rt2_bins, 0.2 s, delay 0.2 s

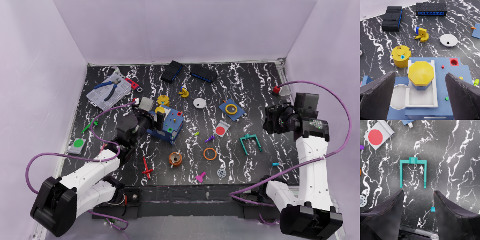R 231 -313 210, 64 16 -75, 24 -97 -1, 41. L 308 136 195, 89 -44 -14, -44 -90 -1, 67. Camera -178 29 962, 50 1 -87, -1 -100 -1

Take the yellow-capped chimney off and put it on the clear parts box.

0 128 128 128 128 128 128 131 128 128 128 128 128 128 58
